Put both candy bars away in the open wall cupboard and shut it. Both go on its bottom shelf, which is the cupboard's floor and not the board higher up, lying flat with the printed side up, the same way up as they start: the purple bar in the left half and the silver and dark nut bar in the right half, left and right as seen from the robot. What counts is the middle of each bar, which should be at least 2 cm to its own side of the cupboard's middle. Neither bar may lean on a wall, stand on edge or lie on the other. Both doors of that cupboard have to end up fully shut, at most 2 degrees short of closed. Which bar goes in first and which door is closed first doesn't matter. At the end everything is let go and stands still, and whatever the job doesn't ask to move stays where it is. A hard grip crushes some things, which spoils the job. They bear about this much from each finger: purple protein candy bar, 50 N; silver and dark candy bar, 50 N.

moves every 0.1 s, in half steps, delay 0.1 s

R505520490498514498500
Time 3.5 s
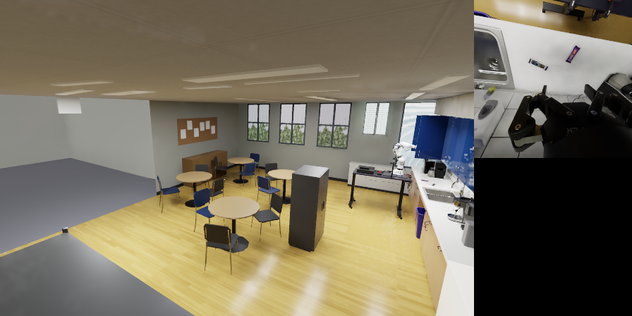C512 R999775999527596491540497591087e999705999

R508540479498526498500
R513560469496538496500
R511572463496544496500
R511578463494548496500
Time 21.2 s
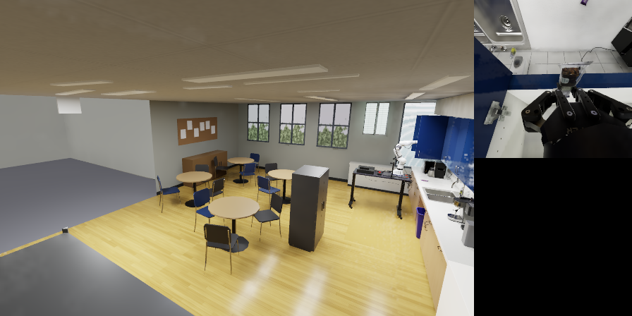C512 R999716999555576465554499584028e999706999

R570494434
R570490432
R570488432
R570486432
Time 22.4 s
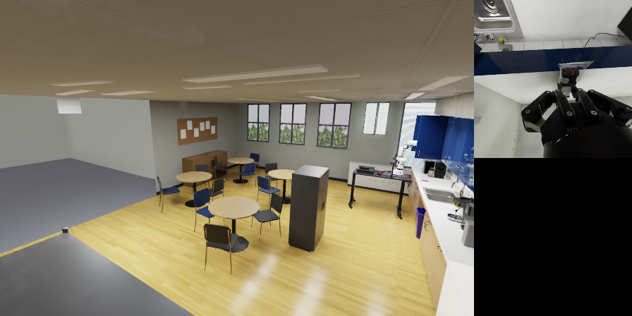C512 R999718999558575468554495584028e999702999

R569492444493502511490
R550494454495502512490
R544504460495500512490
R539508467495498510490
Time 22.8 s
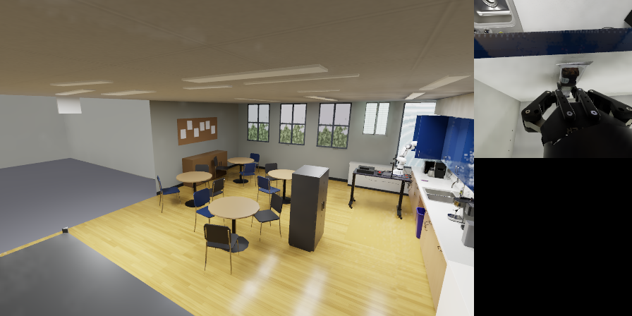C512 R999717999557575466555496583028e999706999

R538510473495498508490
R534510479497498508490
R527506484498498506490
R523508488498496506490
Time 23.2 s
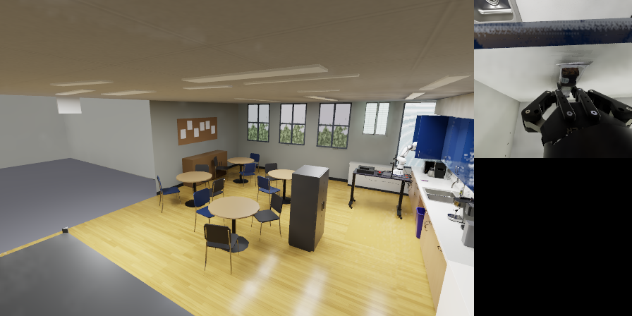C512 R999720999555576464556498583028e999709999

R519508492498496506490
R519512492498496506490
R521512492
R521514492
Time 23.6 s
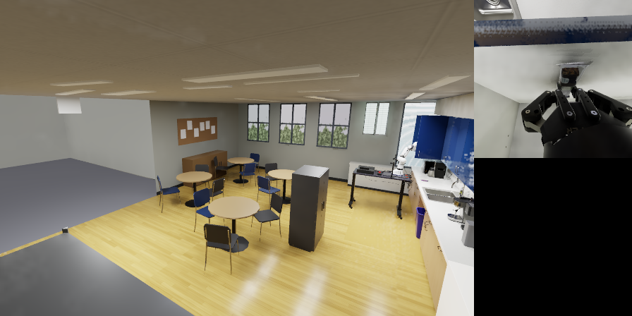C512 R999722999554576464556499583028e999710999

R519508492
R517506493
R515506493
R515506493
R515506493
R515506493
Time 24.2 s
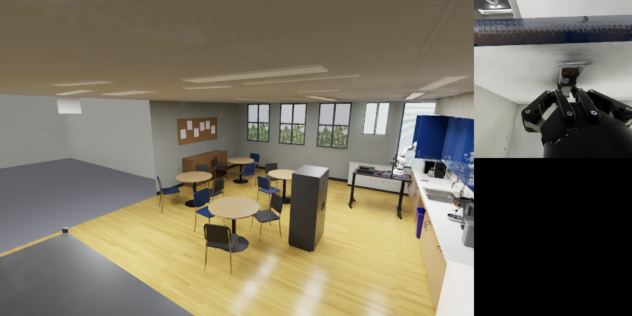C512 R999722999554576465556499583028e999710999

R515506493
R513506493
R510506495
R506506497
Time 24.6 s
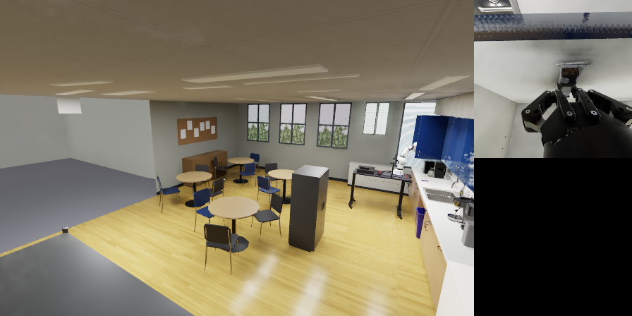C512 R999722999554576464555500583028e999711999

R504506498
R504506498
R502506500
R500506502
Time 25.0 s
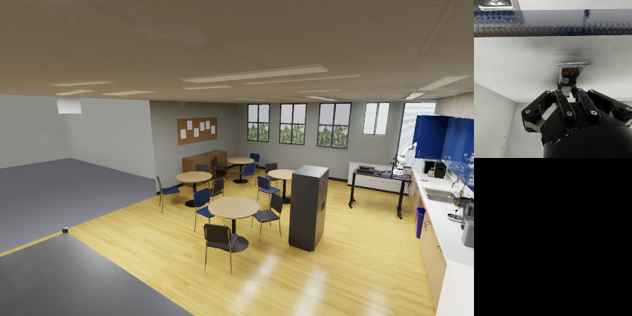C512 R999722999554576464555501583028e999711999

R498506502
R498506502
R498506504
R498504502502500500540
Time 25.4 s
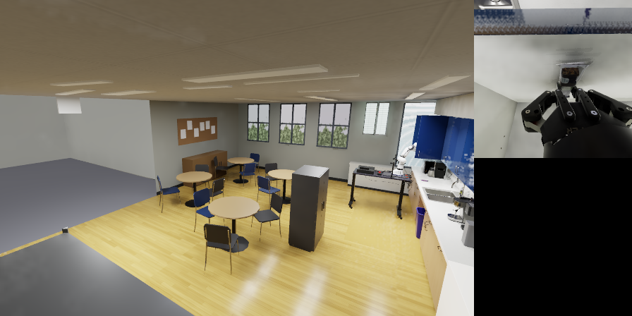C512 R999722999554576464555501583028e999711999

R498502502502500500540
R489490509502500500540
R483476517502500500540
R465456529502500500540
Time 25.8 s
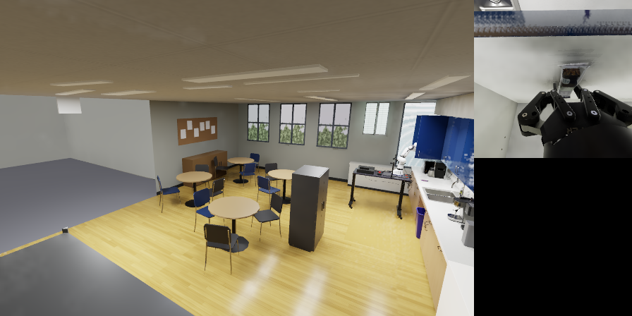C512 R999723999553577464555501583050e999711999

R448436540500500500533
R430436550500500498524
R420444564500502498515
R420466572502502496506
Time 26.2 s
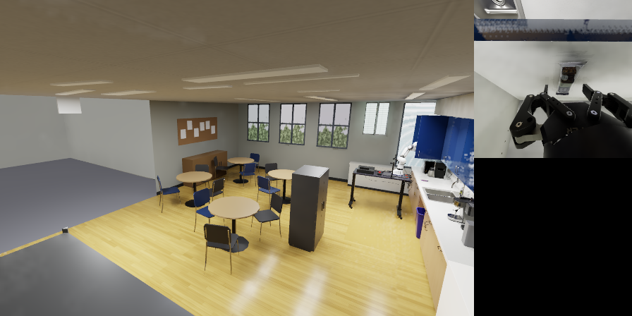C512 R999717999552577463554503584084e999709999

R423486576505500492500
R429500576505498490500
R432508575505498488500
R437512577505502488500
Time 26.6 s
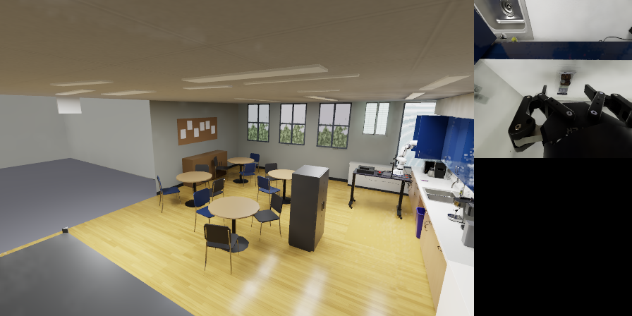C512 R999713999548579462556505583087e999703999

R443512580503506486500
R449516582501512486500
R449520582501518486500
R453532578499520488500
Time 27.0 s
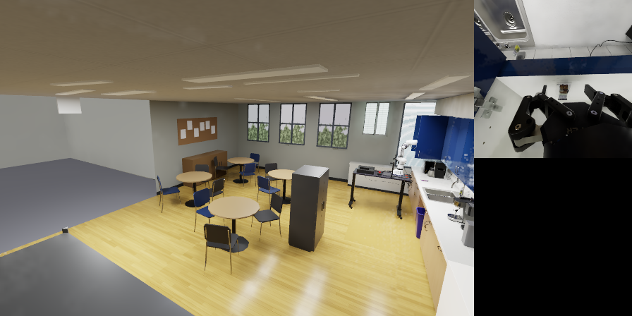C512 R999715999547580461561503579087e999701999

R457542577497522488500
R468556570497520490500
R478566566497520490500
R489574559495520490500
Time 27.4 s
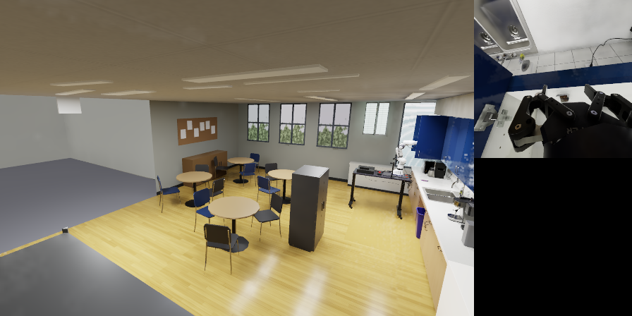C512 R999720999542579457570502572087e999702999

R498578552495520490500
R504580549495518492500
R506580545495518492500
R506576543495516492500
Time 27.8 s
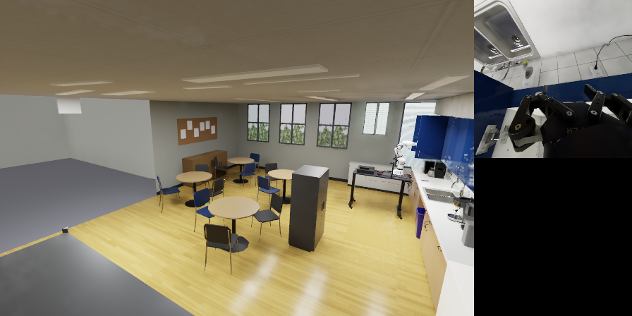C512 R999730999539579453576501565087e999703999

R508574543493516491500
R508572545493516491500
R508572547493514491500
R508572549495512492500
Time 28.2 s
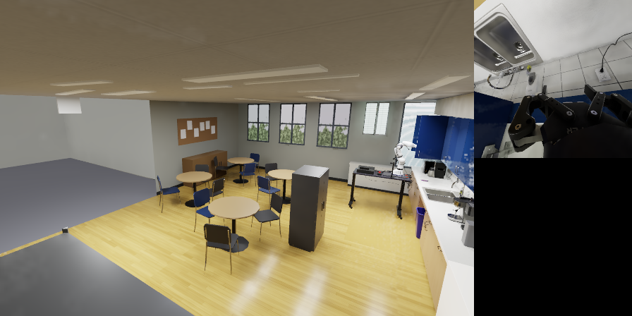C512 R999744999533579449583502556087e999702999

R508570549495512492500
R508568549493510491500
R508566549493510491500
R510568549493508489500
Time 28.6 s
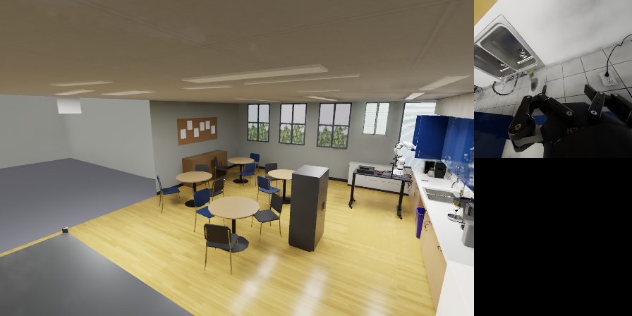C512 R999755999529580447586502551087e999702999

R510568549493508489500
R512568549493508491500
R514568549495506492500
R516568548495506492500
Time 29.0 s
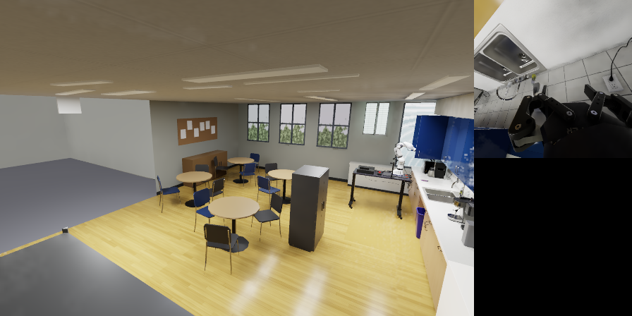C512 R999768999526579445589502545087e999702999

R518568546495504492500
R518570546495504492500
R518570548495502492500
R518570548495502492500
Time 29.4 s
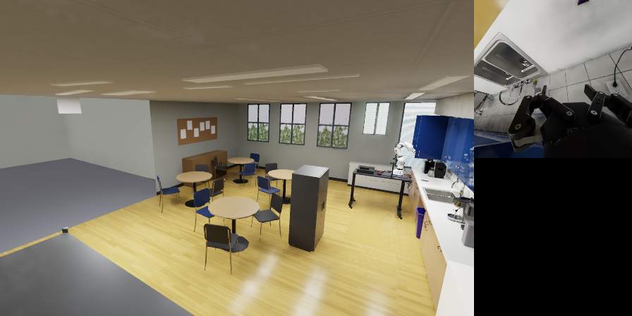C512 R999778999524579443591503541087e999701999

R520568550495500492500
R520568550495500492500
R520568552495498492500
R522570552497498492500
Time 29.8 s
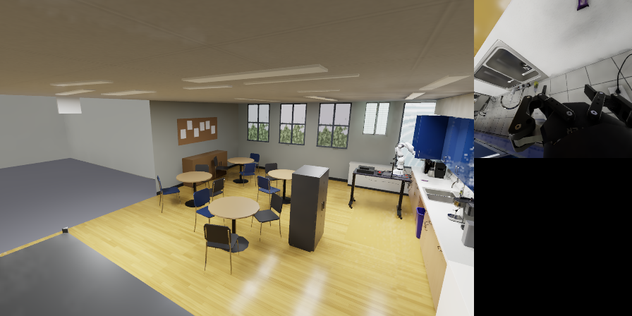C512 R999791999521578442592503538087e999701999

R522570554497498490500
R522570554499496490500
R522570554499496490500
R521570556499496492500
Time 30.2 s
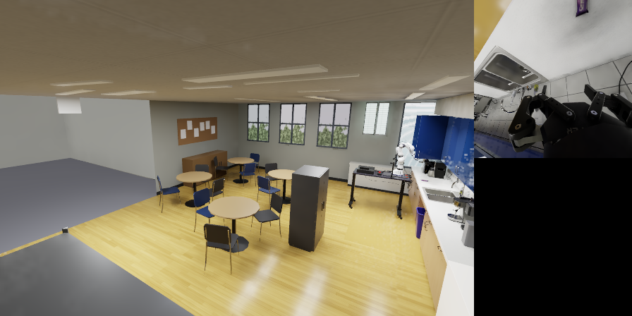C512 R999802999520578441593504537087e999700999

R521570556499494492500
R523572558501494492500
R523572560501492490500
R523572560503490490500
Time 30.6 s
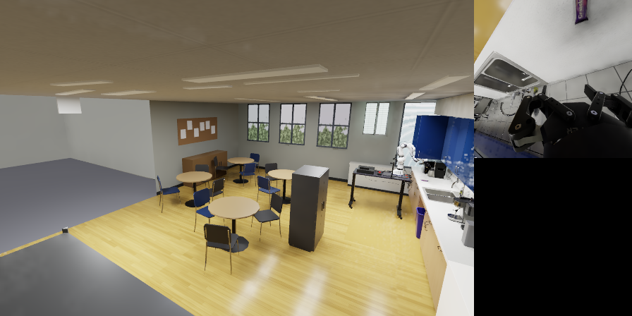C512 R999813999520577439593504536087e999700999

R523572560503490490500
R525572556505488492500
R527570556505486492500
R528572553505484492500
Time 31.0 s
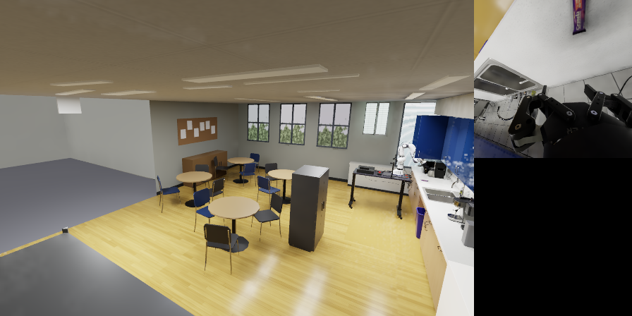C512 R999825999522576440592504538087e999700999

R528572553504484494500
R528574554502484494500
R530574555502482494500
R529574559502480494500
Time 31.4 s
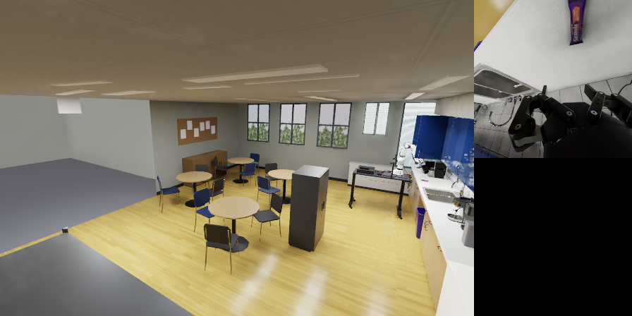C512 R999834999526577441590503543087e999701999

R529574559502480496500
R527576558502480496500
R525576558504478496500
R520554550504482496500
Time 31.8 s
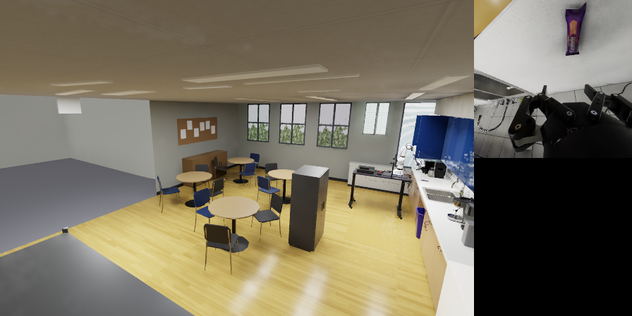C512 R999847999531576443587502550087e999704999

R518550546504482496500
R516542544504484496500
R514540543504484496500
R512532543504486498500
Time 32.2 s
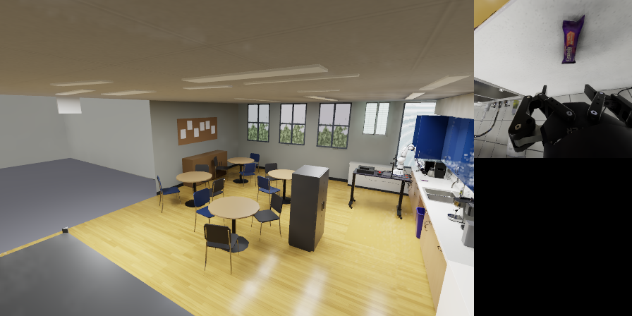C512 R999855999535576445583502555087e999707999

R511528541504486498500
R509522539502486498500
R509520537502488498500
R507518537502488498500e501506486
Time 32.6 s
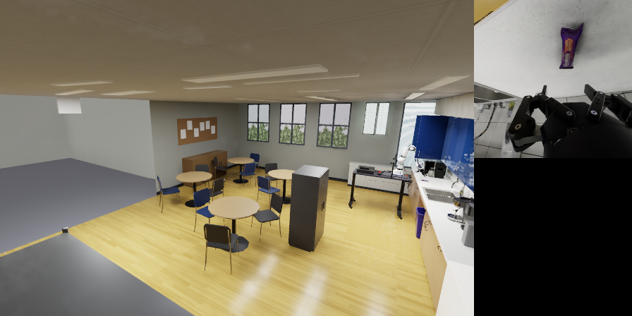C512 R999859999536576447581502558087e999709999

R507518537504488498500e497506484
R503518536504488498500
R495518530504490500500
R496512528504490500500
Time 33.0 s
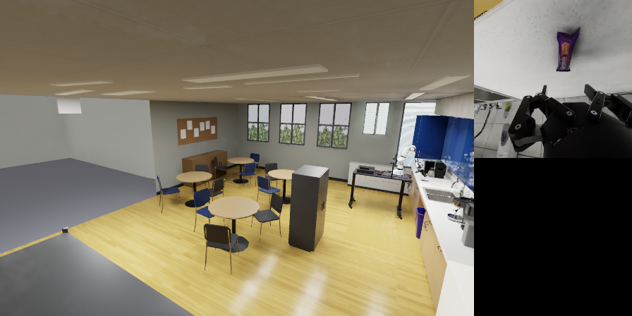C512 R999861999538576448580501560087e999710999

R496506526504492500500
R498500524502492498500
R498498524502492498500
R496498524502492498500
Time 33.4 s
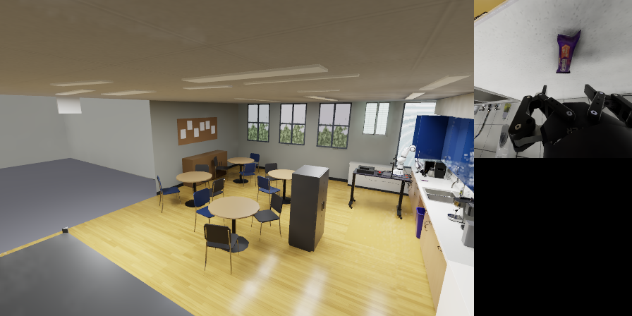C512 R999863999539576448579501561087e999711999

R496498526504494500500
R492500523504496500500
R490500521
R491498515
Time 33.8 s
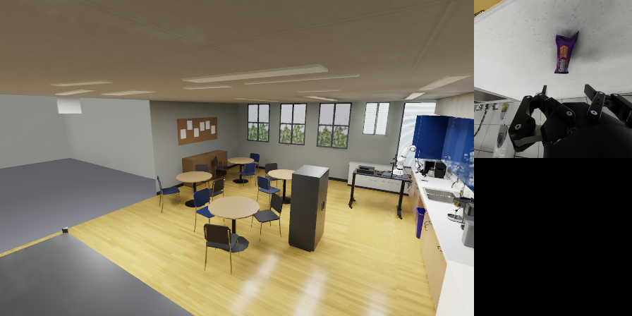C512 R999863999540576449578501563087e999711999

R493496509
R498492504
R500490502
R500490500
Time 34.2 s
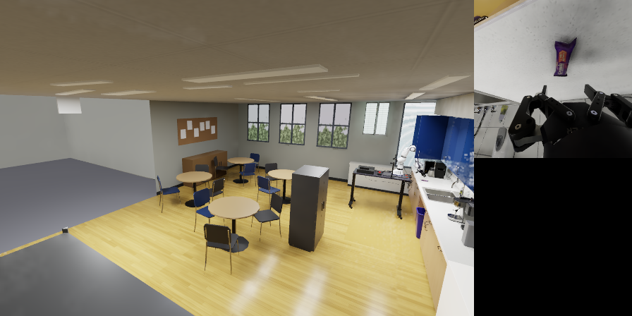C512 R999864999540577451578500563087e999711999

R500492498
R498494498
R498498498
hold
